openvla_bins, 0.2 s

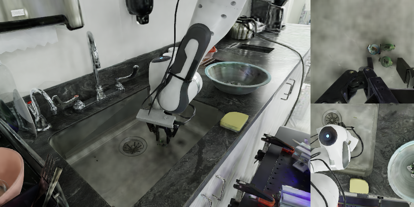R 33 147 829, 3 85 52, -91 -19 36, 40. Camera 572, -3 -85 -52

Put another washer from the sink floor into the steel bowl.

128 128 128 128 128 128 120
